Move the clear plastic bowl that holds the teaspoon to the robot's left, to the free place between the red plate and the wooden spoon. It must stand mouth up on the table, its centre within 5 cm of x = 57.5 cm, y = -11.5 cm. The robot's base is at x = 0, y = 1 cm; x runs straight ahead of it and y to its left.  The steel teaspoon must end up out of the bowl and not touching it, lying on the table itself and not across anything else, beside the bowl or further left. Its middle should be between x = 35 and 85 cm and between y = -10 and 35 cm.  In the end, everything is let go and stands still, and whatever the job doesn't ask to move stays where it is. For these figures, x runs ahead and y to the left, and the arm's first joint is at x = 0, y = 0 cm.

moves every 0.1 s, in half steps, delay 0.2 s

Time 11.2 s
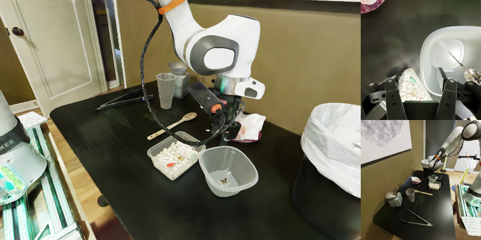C534 R537597366500600499530500404060e452455343

hold
R503524496489502497500
R503544492479500495500
R503558489473500491500
R504546495478502493500
R506542499478502493500
R511532494480504492500
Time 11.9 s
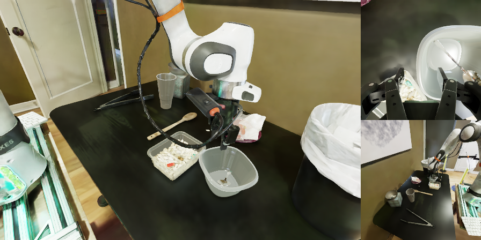C534 R537602365502600492531492405060e453457346

R511528492480504492500
R509526491482504491500
R508522494485504492500
R508520494486504494500
R506518495486502494500
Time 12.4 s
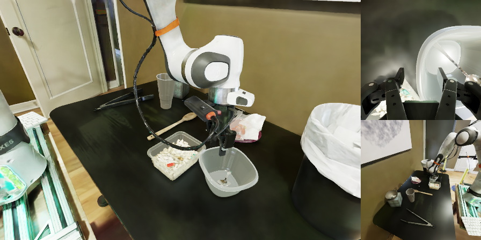C534 R538608364504598483531482407060e455461352

R508518494486502494500
R506516495487502493500
R504510495490504494500
R504504495493504495500
R504500495494504497500
